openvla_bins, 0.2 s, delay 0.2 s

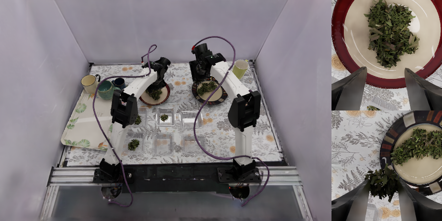R 175 -176 1002, -10 -4 99, 98 -20 9, 38. L -66 -122 1072, -24 10 97, 86 -44 26, 53. Camera 944, -2 -51 -86

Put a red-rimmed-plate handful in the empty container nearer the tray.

125 152 124 124 126 120 106 130 135 140 129 128 128 158
